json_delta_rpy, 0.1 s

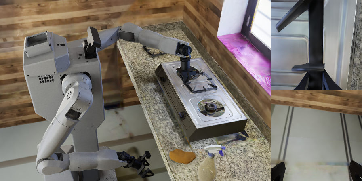R 363 -313 -236, 78 -9 -62, 1 -99 16, 89. L 663 -30 182, 0 -30 -95, -100 -5 1, 18. Base. Camera -6 -1420 1361, 19 75 -64, 97 -24 0

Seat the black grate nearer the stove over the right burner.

{"left": {"position": {"x": -1.6, "y": -14.2, "z": 0.2}, "rotation": {"roll": 0.0, "pitch": 0.0, "yaw": -0.7}, "grip": 0.00}}
